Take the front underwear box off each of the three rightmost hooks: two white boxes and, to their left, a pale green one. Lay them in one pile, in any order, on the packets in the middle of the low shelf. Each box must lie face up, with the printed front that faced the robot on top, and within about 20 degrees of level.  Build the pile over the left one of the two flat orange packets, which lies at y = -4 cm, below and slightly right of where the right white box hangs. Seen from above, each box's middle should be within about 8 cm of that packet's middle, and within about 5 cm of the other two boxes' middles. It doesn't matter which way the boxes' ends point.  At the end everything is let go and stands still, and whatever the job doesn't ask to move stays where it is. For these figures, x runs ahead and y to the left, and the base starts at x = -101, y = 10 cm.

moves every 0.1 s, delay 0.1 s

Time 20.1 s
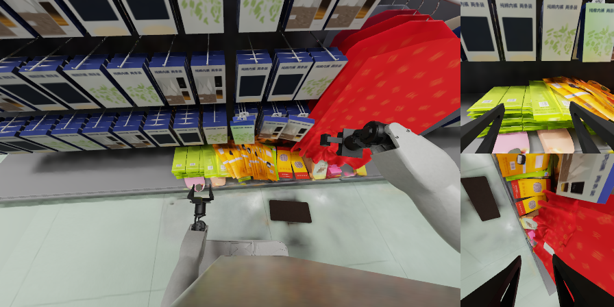C558 R613631340517590540517457589045e652610226 L458700326500486599600500500089e457649180 E500558

R500502500 L500502500 B518510500
R500502500 L500502500 B518510500
R500502500 L500502500 B518510500
B518510500
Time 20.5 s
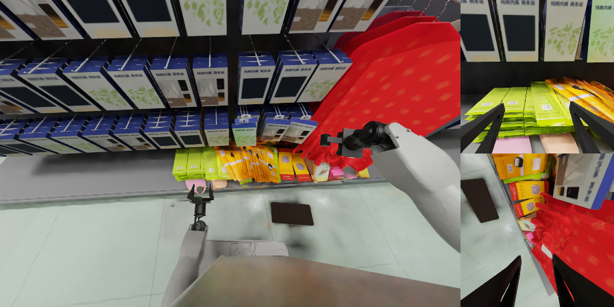C558 R616630340517590540517457589045e655609226 L461699327500486599600500500089e460649181 E500558

L500502500 B518510500
R500502500 L500502500 B518510500
L500502500 B518510500
R500502500 B517510500
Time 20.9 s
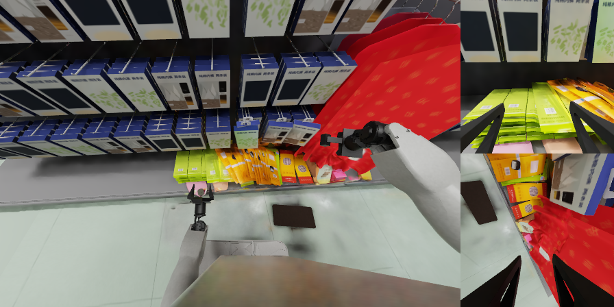C557 R613625339517590540517457589045e653604224 L458694325500486599600500500089e457644180 E500558

R500502500 L501502500 B517510500
R500502500 B517509500
L500502500 B518509500
B518509500
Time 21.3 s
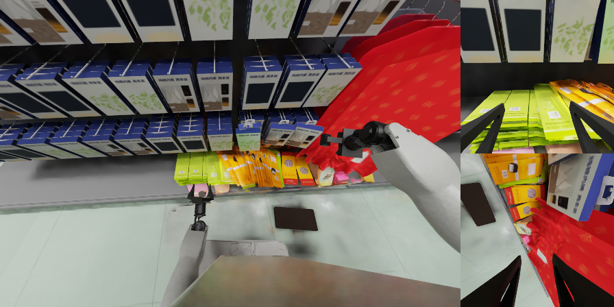C558 R613627340517590540517457589045e653606225 L459696326500486599600500500089e457645180 E500558

R500502500 B518510500
R500502500 B518510500
R500502500 L500502500 B518510500
B518510500
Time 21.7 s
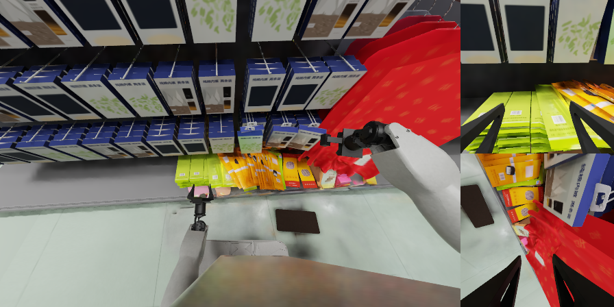C558 R612631337517590540516457589045e653610223 L458700322499486599600500501089e458649177 E500558

R500502500 L500502500 B517510500
B517510500
R500502500 L500502500 B517510500
R500502500 B518510500
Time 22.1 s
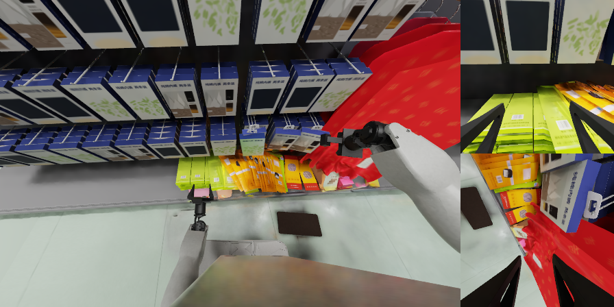C558 R613628341517590540516457589045e654607228 L459697327499486599600500501089e459647181 E500558

B518510500
L500502500 B518510500
R500502500 L500502500 B513508500
R500502500 B509505500
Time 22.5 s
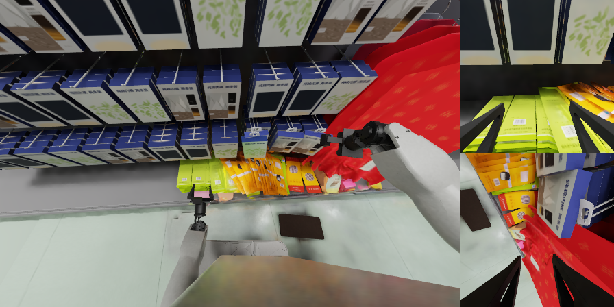C557 R613627342517590540516457589045e654605228 L458696327499486599600500501089e459645181 E500558

R500502500 B505503500
R500502500
hold
R500502500 L500502500
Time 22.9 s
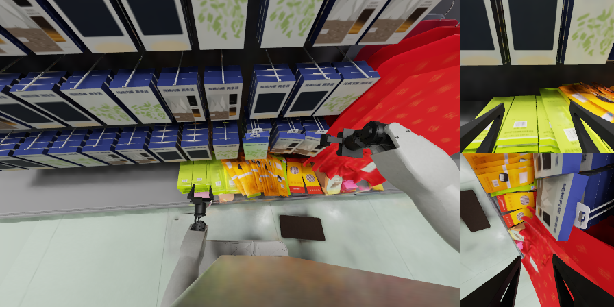C558 R615629339516590540516457589045e656608226 L461699324499486599600500501089e461648178 E500558

L500502500
R503502507500502500500
R506503514499503500500 L500502500
R508502519499504500500 L500502500
R508500521499505501500
R507502519497504501500
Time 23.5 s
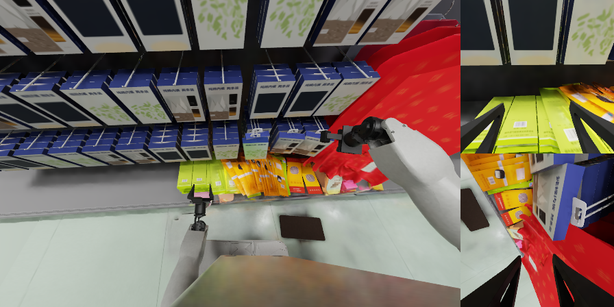C558 R618630345519591538519459589045e655608231 L461699324499486599600500501089e461648178 E500558

R506504519496504500500e499495523 L500502500
R507504519496503500500e500492524 L500502500
R508502519495503500500 L500502500
R511501520495503500500
